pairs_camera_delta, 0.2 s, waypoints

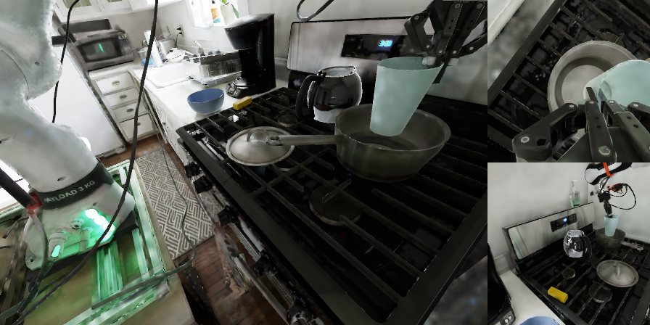R 316 -146 330, -10 92 37, -93 -22 29, 5. Camera 356, -13 -78 -62

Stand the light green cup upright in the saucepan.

position x=+6 y=+34 z=+27 rotation rx=-0.1 ry=+0.3 rz=+0.4 grip=-5
